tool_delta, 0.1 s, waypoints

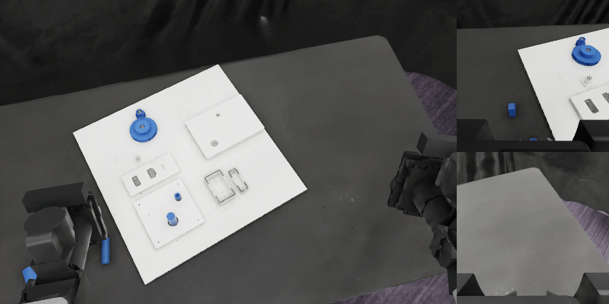R 322 649 230, 12 64 76, 99 -1 -15, 37. L -274 746 206, -15 55 82, 98 0 18, 32. Camera 780, 1 91 42, 100 -1 0

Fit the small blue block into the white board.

R500500500499500500499 L499498506500499500501
